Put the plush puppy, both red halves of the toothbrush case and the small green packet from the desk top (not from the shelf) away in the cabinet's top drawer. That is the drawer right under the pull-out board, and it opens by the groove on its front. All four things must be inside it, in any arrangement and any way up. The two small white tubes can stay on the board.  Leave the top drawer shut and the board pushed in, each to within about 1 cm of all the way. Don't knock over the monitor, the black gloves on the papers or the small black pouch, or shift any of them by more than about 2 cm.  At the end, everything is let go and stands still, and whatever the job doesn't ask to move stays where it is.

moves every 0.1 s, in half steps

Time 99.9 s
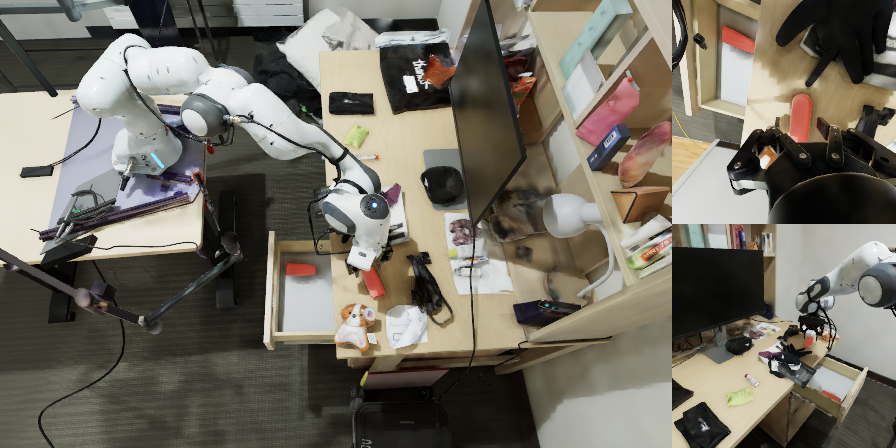C564 R532810366502600491593501536068e437702434

R525532486
R525528486498500495500
R525526486498500495500
R524526488
R521526489
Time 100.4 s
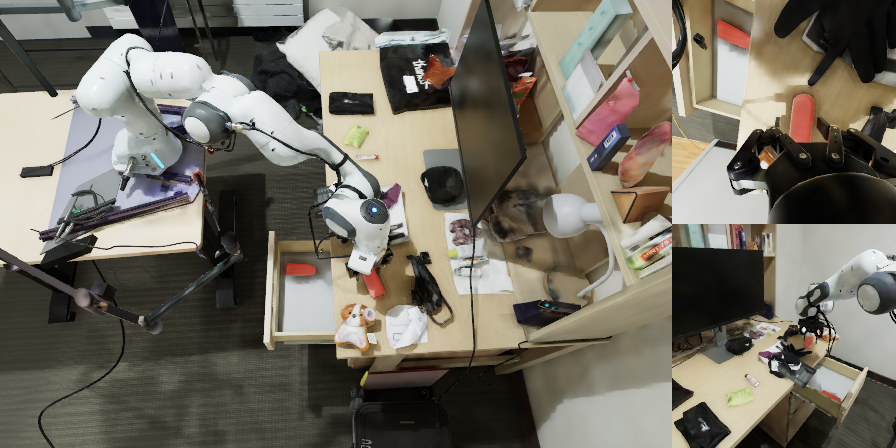C564 R533815365503599490593501536068e437706433

R521526491
R518524492
R517518494
R517514496
R517510496
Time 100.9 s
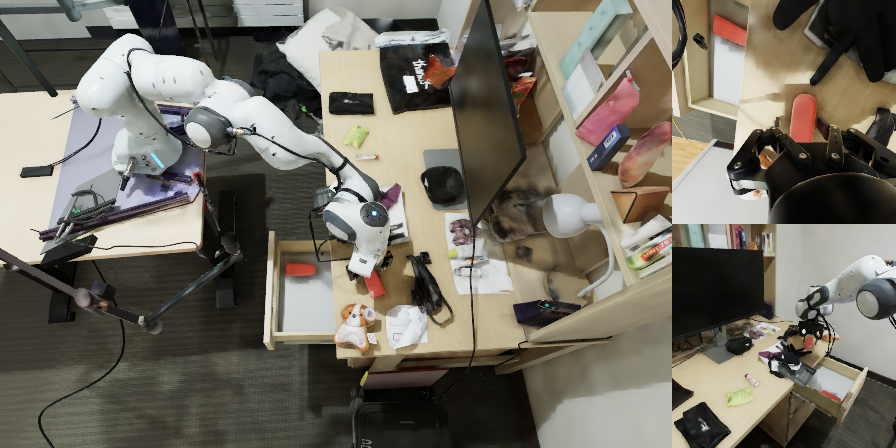C564 R533818364503599490593501537068e437710432

R516508497
R516506497
R514506497
R514506497
R513506499
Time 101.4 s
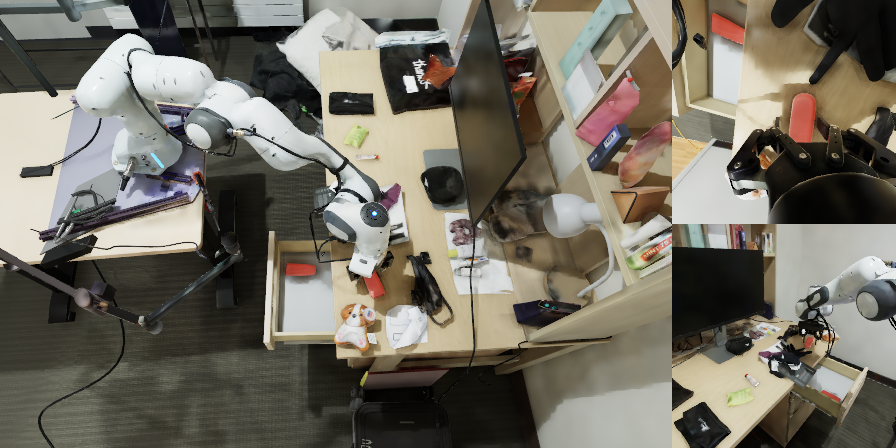C564 R534818364504599490593500537068e437711432

R513506499
R510504502
R506500502
hold
hold
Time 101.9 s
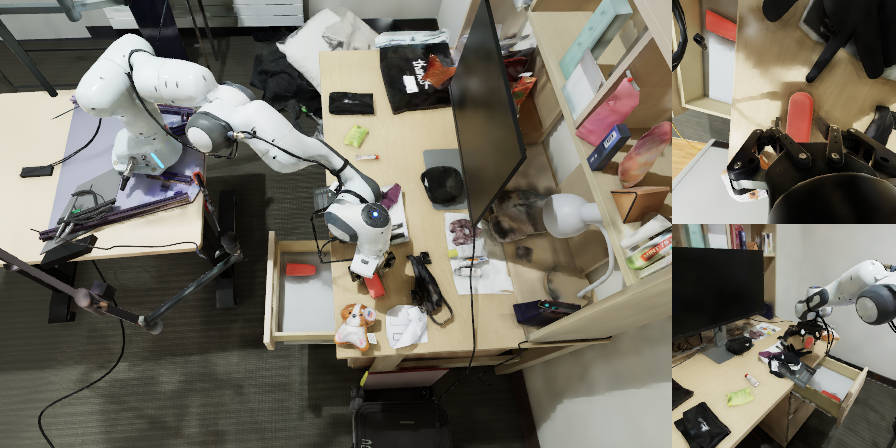C564 R536819364505599489593499536068e437713431

hold
hold
hold
hold
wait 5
R498500499499500502460
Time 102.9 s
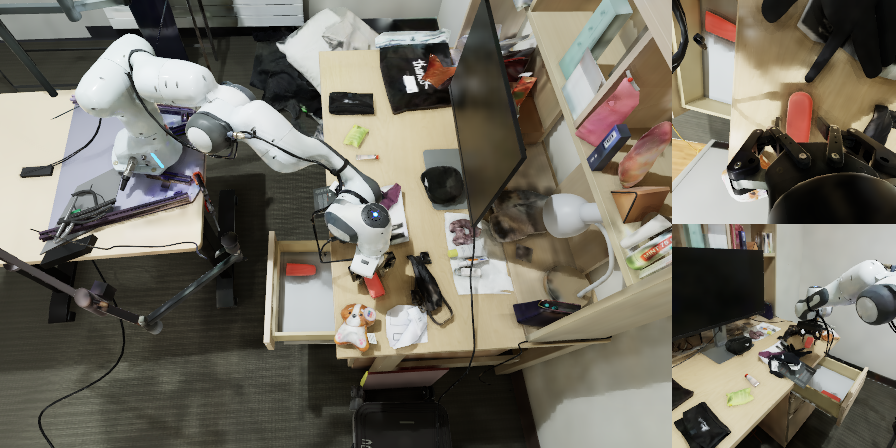C564 R536818364505599490593499536066e437713431

R497500501500500500460
R500500500500500500460
R500500500500500500460
R500500500500500500460
R499500502500500500460
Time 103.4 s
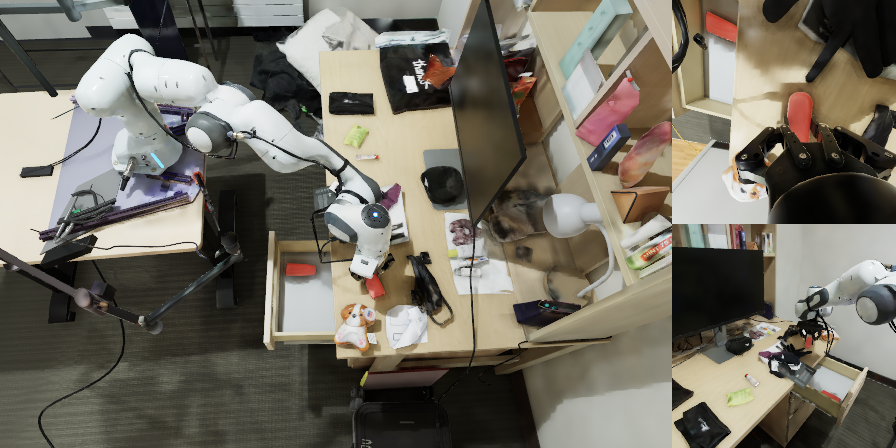C564 R535818364505599490594499535040e437713431

R499500502500500500460
R499500502500500500460
hold
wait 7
R497464501
R495428502498498499490
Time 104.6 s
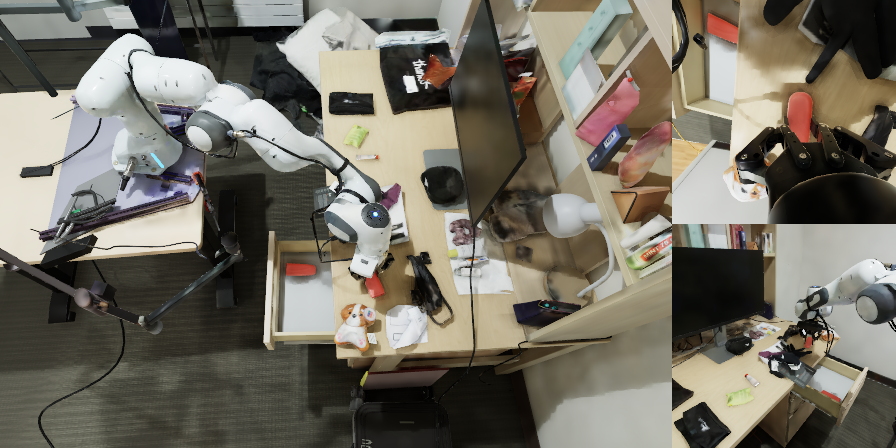C564 R535817364504599490594500535040e437711432

R467422496497486501490
R441428493496476505490
R424450493498472506490
R407474491497466507490
R401490490495462507490
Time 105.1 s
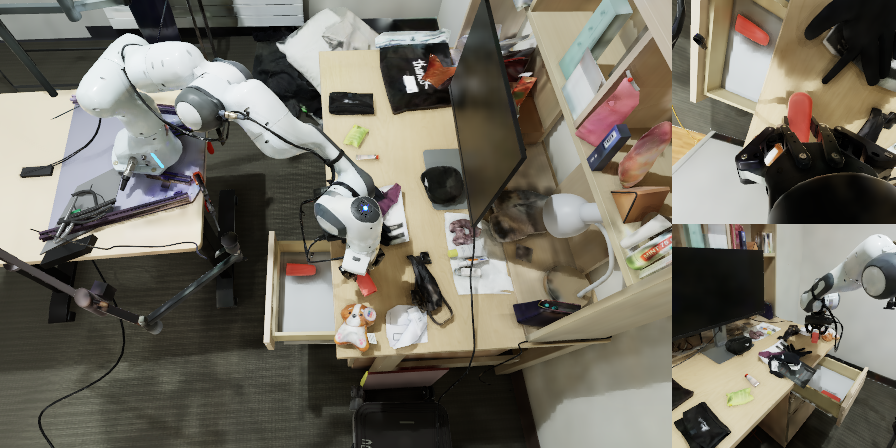C564 R525808362503599490588503547040e436695434

R403498491493462508490
R403498491493460508490
R404496489493458508490
R411492488493458506490
R409492485493456506490
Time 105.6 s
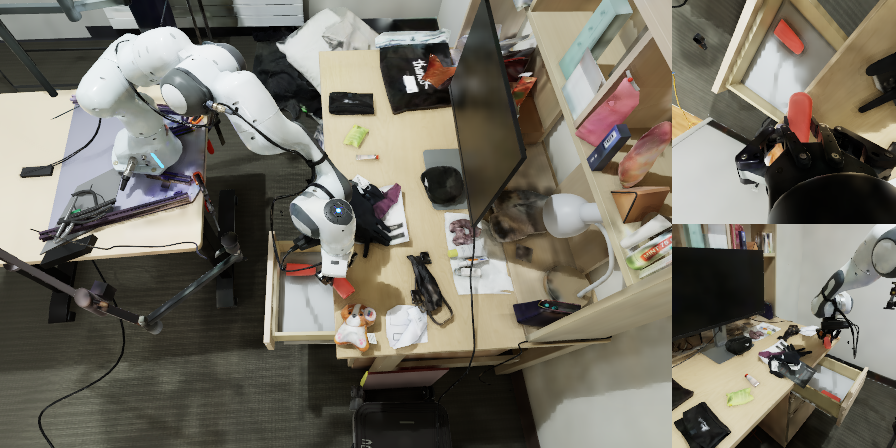C564 R507810359499599487575509565040e432683435

R411494486494454504490
R421494487494456504490
R425504495497454503490
R429512501497450501490
R450510502498458499490
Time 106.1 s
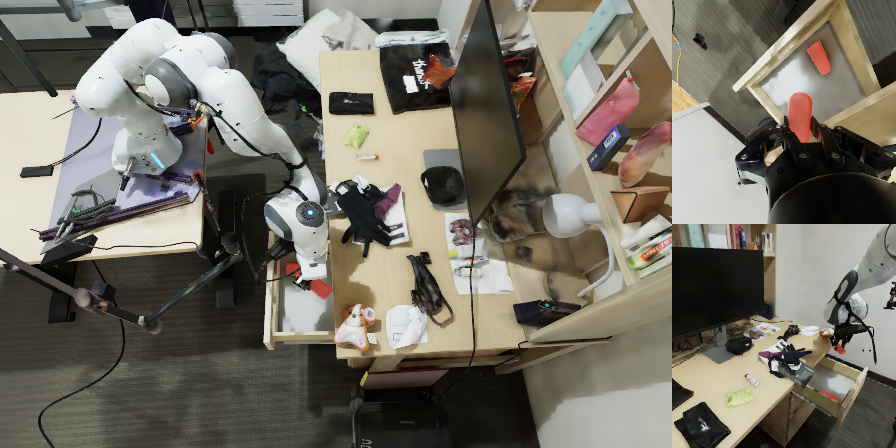C564 R489813358497599485557514581040e427675433

R456522509501454496490
R462534516504448495490
R479526511502458494490
R489538517505458493490
R502546524505456491490
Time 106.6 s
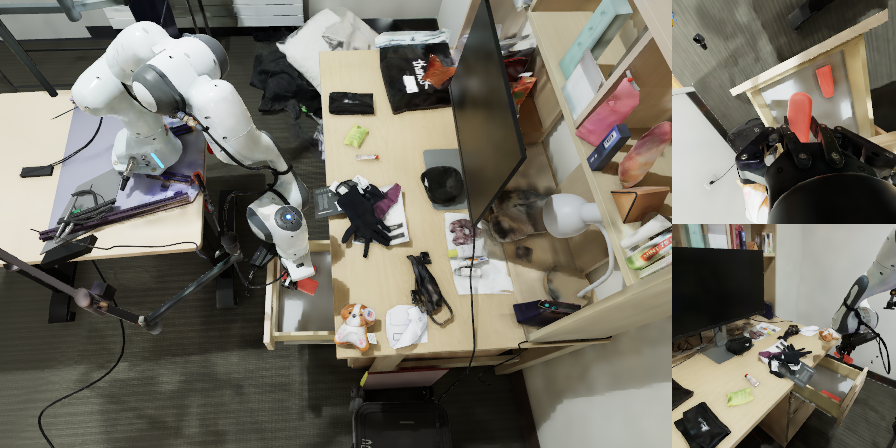C564 R478821362500599489535510593040e423674427

R510544523506460489490
R515558523506462489490
R518570520507460488490
R521578519507460488490
R525588512505466487490
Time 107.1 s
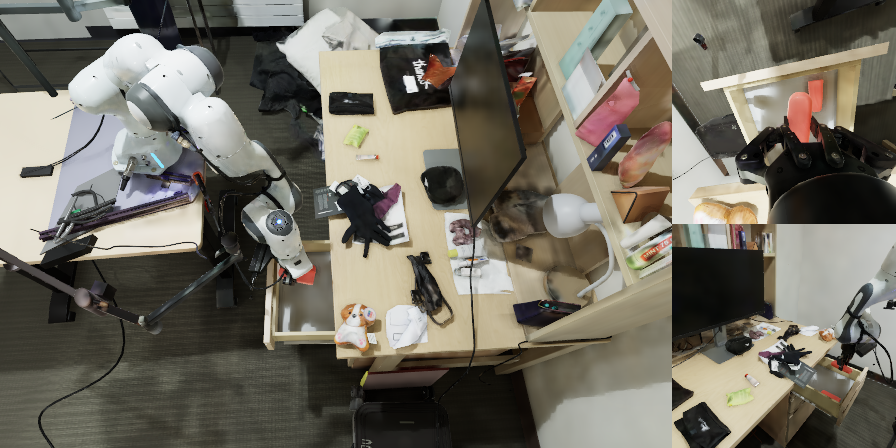C564 R475832371504600497514503599040e421678420

R528594504504472489490
R533600498502476488490
R540580490501482487490
R546584479498488489490
R547588473498492489490
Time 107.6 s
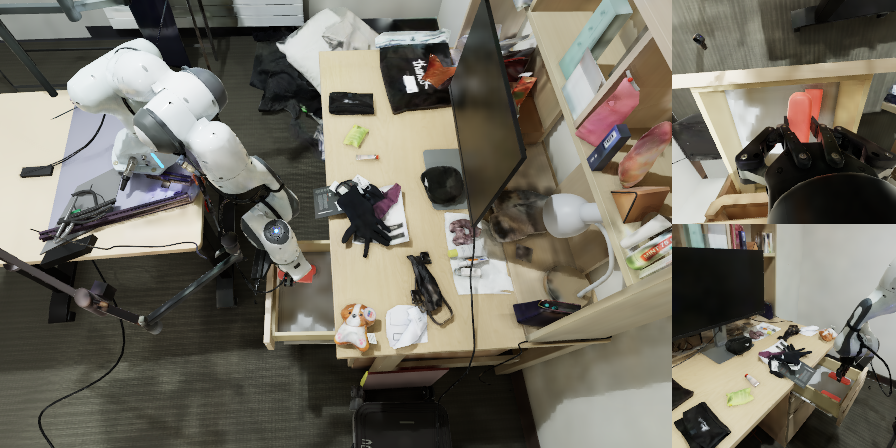C564 R474847375505600501504499600040e421688415

R549596472497494490490
R547586471495494490490
R548580469495496490490
R546572470495496490490
R546554470495496490490
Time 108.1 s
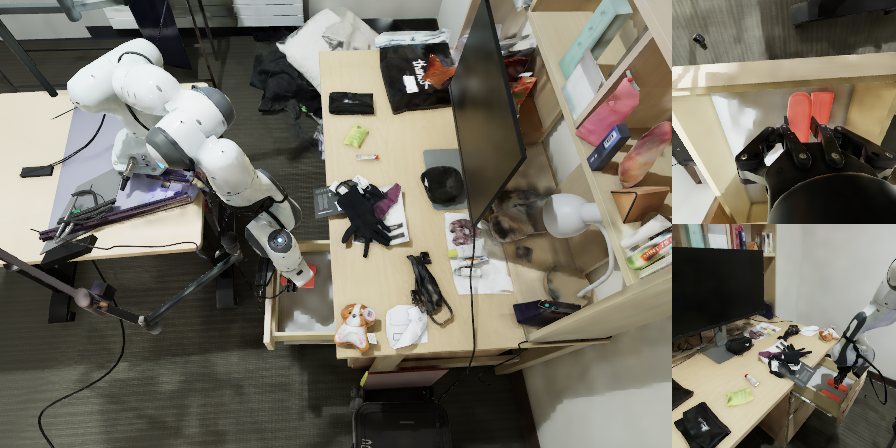C564 R474860375505600502503498600040e423700413

R545548472495496490490
R544544474495496490490
R544540474495496490490
R542538475495496490490
R539534476495496490490
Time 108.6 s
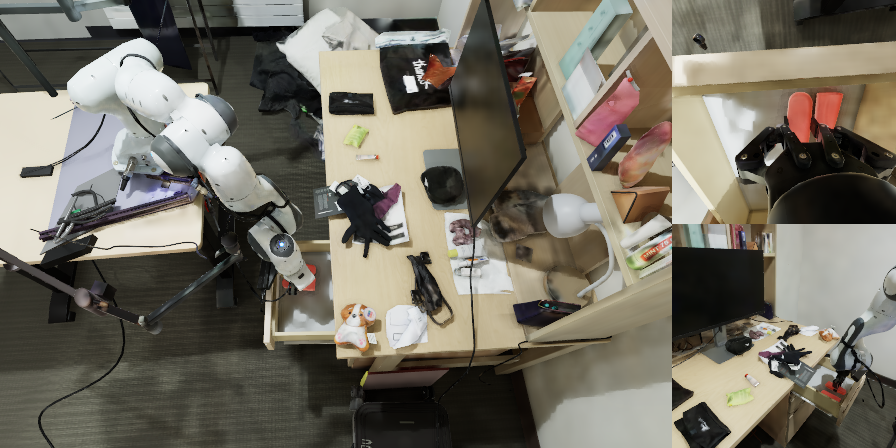C564 R475865375505600501503498600040e424706412

R539532476495496490490
R539530476495496490490
R539528476495496490490
R538524478495496490490
R538522478497496490490
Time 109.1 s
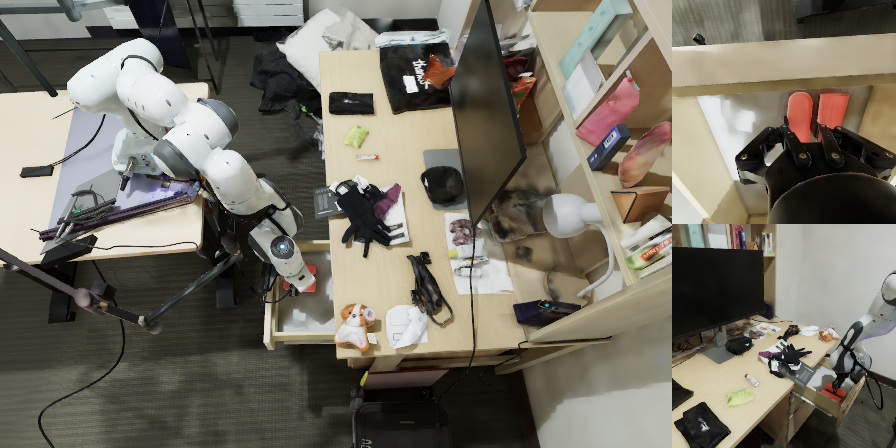C564 R476869374505600501503499600040e424709412

R538518478497496490490
R536514477497496490490
R534512479497496490490
R534510479497496492490
R533510480497498492518
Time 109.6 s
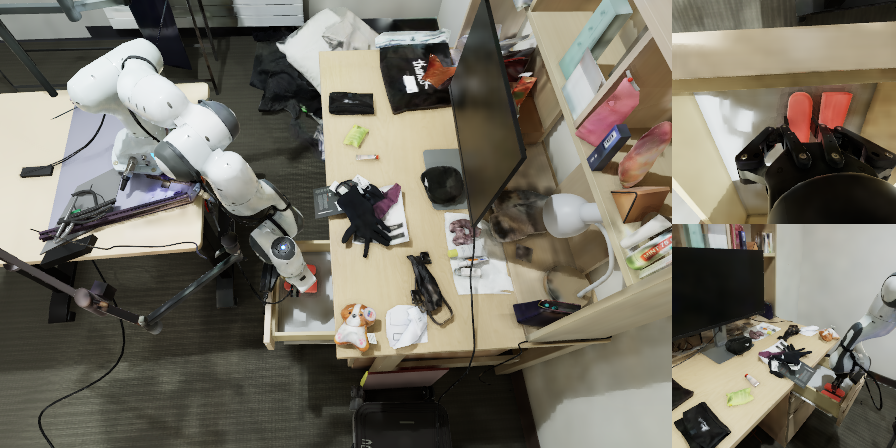C564 R477870374506600501501499600040e424711412

R529508479497498492518
R524506481497500492518
R516502485498500495512
R508500490
R505498498
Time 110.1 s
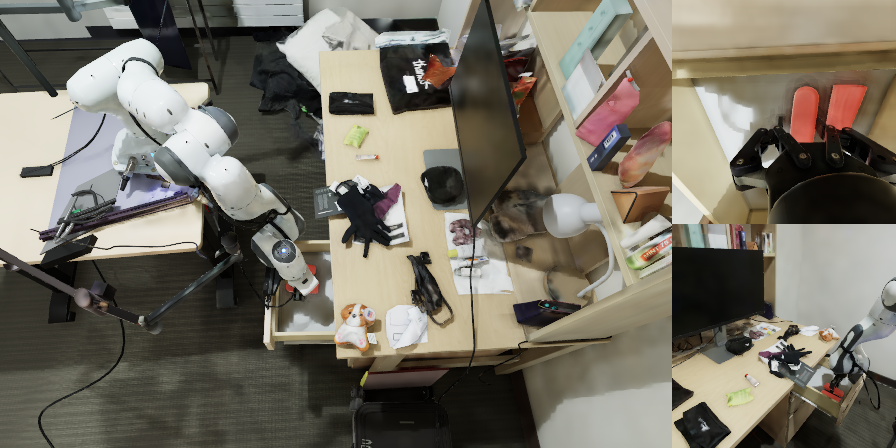C564 R480871371509600500501500600058e423714411

R501496503
R500496504
R499498504
R497498503
R497498503
R497498503
R497498503
R497498503
R497498503
R497498503
R497498503
R496496500
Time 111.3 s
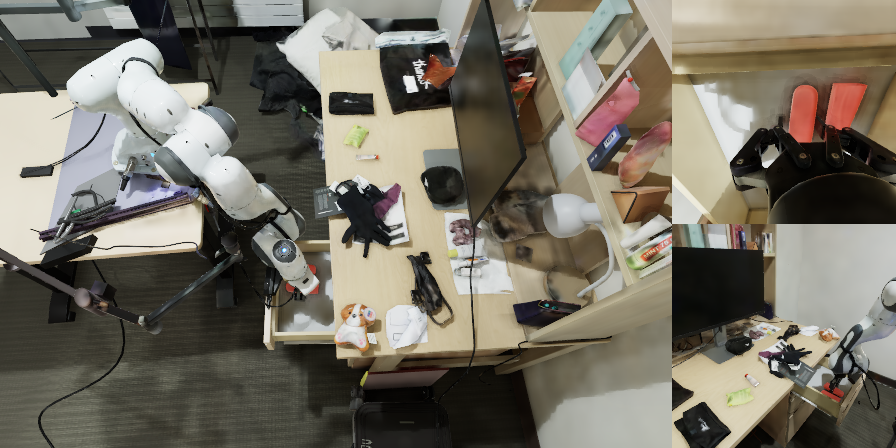C564 R481871372510600500501500600058e423714411

R496496499
R496496499
R497496497
R497496497
R497496497
R498496499
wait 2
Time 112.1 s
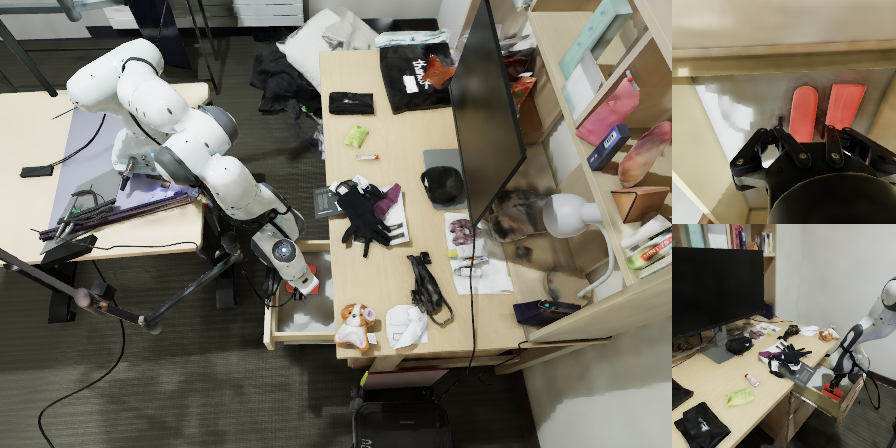C564 R480871372509600500501500600058e423714411

hold
hold
hold
R496454499
R492408499
R487366499
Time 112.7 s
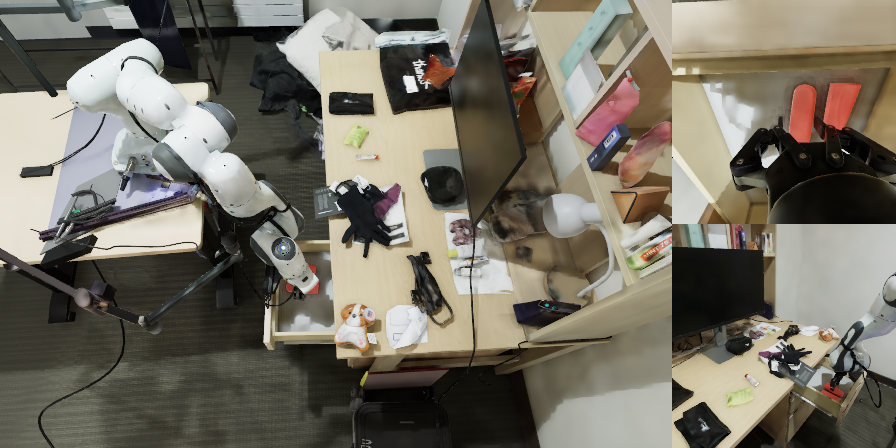C564 R481865371510600499500501600058e423708411

R483342504
R488334498499494504500
R492338493495486509500
R505364482488472515500
R518388475485462518500
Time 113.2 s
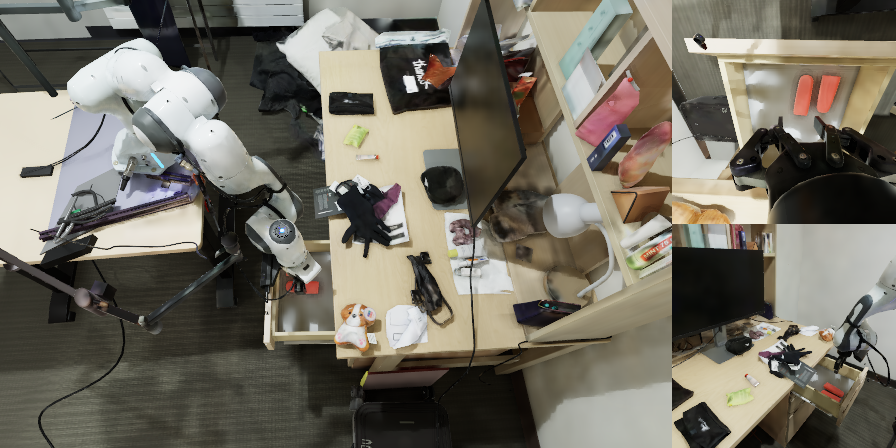C564 R483837366509599493492508599058e421686416

R531412469481458521500
R539428464480456520500
R545436455477456521529
R550440448477454521529
R552440443477454521527
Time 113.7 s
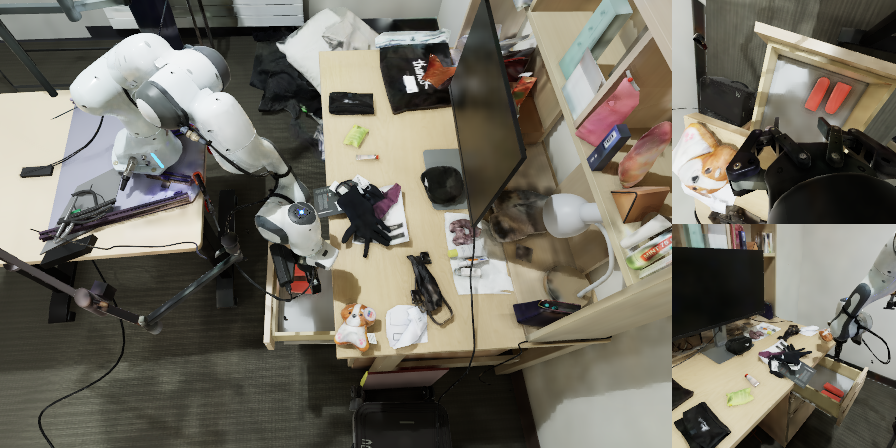C564 R491822360503598480464520591075e424679424

R553438439477454521517
R554438437478454519508
R556438436478454519500
R556438436480452520500
R557438434480452520500
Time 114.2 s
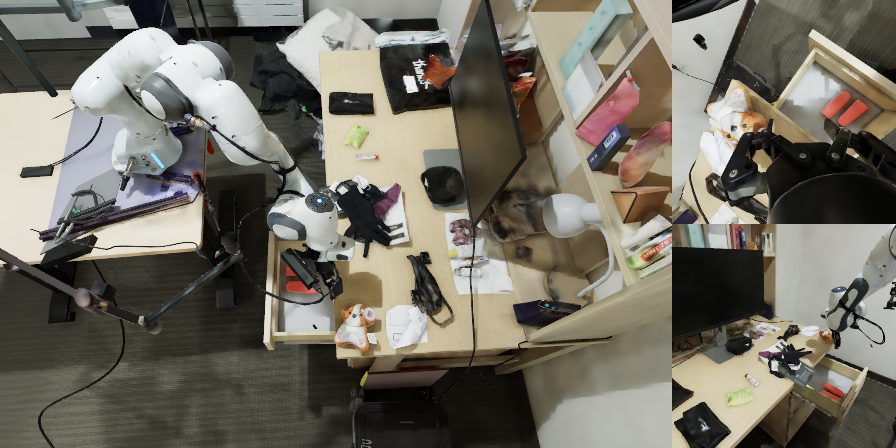C564 R501809350503594466437528573087e426678427

R560440433482452519500
R560440431485450518500
R563444430492450516500
R562450427496450516500
R564456426503448514500
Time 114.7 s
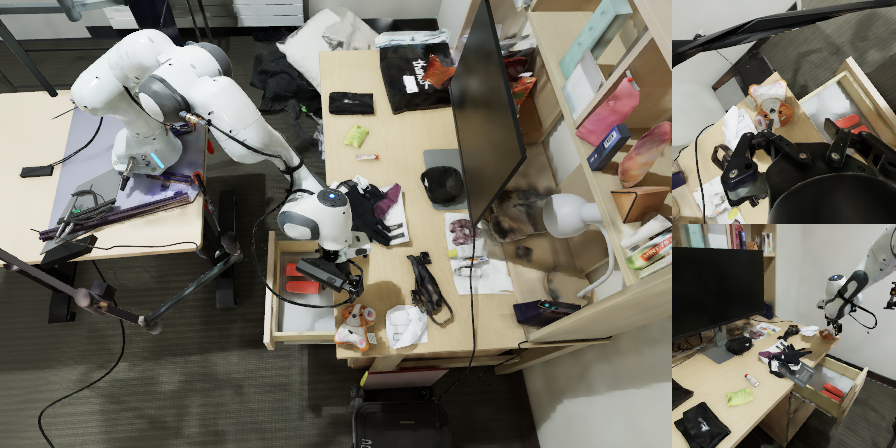C564 R511795341506592460415526546088e425678426

R566460422506448513500
R549482437505464508500
R534500455505480504500
R521516474504492501500
R514522486
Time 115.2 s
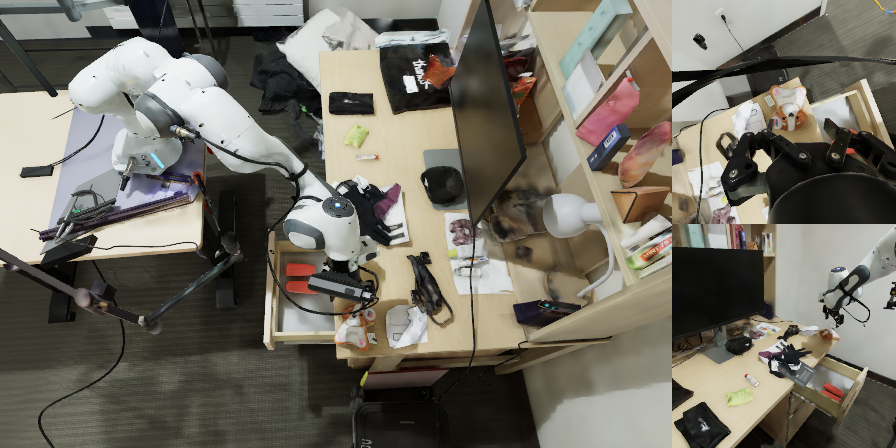C564 R517790334510592462407522529088e423682420

R511518489
R509514486
R510506485
R511496483
R511490487
